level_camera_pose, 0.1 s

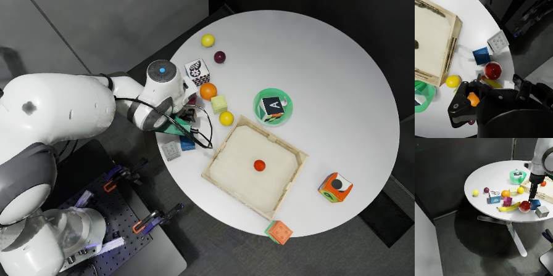R -122 940 359, -2 100 0, -99 -2 17, 88. Camera 1063, -1 95 30, 100 1 0
R470735340498600500401498517088

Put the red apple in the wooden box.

R471737343500600500401500516088
